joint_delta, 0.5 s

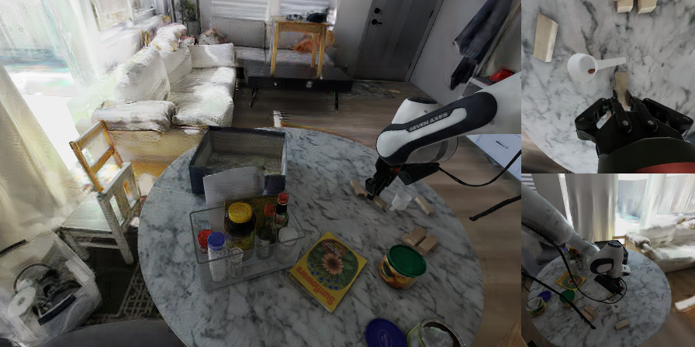R joints -24 40 -3 -100 3 142 -22, 598 -299 31, 1 -1 -100, 12 99 -1, 24. Camera 361 420 600, 59 -51 -63, -61 -79 7

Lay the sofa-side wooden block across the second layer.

R494312498335487468472476
